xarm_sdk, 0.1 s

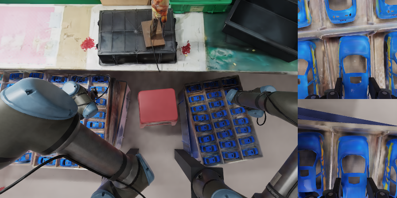R 490 -613 -337, 0 0 -100, -96 -27 0, 41. L 448 435 -178, -1 0 -100, 100 -10 -1, 42. Camera 292 58 758, 18 2 -98, 1 -100 -2
right.set_servo_cartesian([489.7, -613.4, -337.4, 179.8, -0.2, -74.6])
right.set_gripper_position(395)
left.set_servo_cartesian([448.1, 435.3, -177.9, -179.7, 0.3, 84.3])
left.set_gripper_position(412)

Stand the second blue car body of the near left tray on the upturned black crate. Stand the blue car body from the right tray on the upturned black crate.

right.set_servo_cartesian([489.2, -614.3, -289.4, 179.9, -0.2, -74.6])
right.set_gripper_position(9)
left.set_servo_cartesian([450.0, 435.4, -129.6, -179.8, 0.2, 83.5])
left.set_gripper_position(24)
